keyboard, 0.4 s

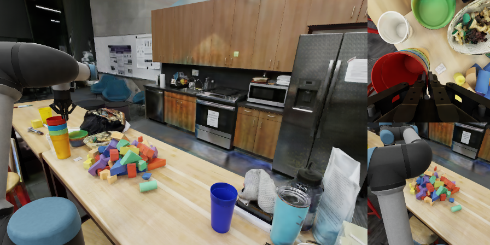R -635 331 971, -5 100 -2, 95 5 30, 3. Camera 562, 1 33 94, 100 -2 0

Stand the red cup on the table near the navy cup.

> r73 x3
